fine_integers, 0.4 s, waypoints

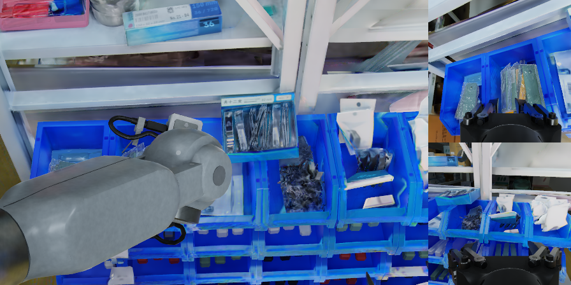R 531 -224 84, 95 12 -27, 13 -99 3, 89. L 691 149 101, 52 28 -81, -7 -93 -37, 31. Camera 138 56 968, 58 -2 -81, -4 -100 0
53102,-22386,8393,-24585,-1955,-18600,8940,69072,14945,10143,-26865,2376,-7399,3105

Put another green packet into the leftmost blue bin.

53102,-22386,8393,-24585,-1955,-18600,8940,72404,16417,5677,-25815,2565,-7169,1674
